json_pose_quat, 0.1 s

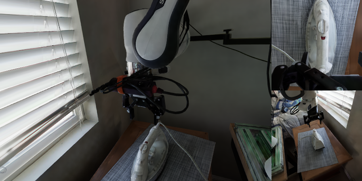R 405 -71 208, 0 1 -100, 99 -16 0, 87. Camera 270 359 509, 32 -87 -37, -95 -32 -6
{"arm": {"position": [0.405, -0.071, 0.208], "rotation": [0.004, -0.762, -0.648, -0.003], "gripper": 0.087}}

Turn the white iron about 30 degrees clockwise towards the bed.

{"arm": {"position": [0.394, -0.069, 0.221], "rotation": [-0.002, -0.765, -0.644, 0.000]}}
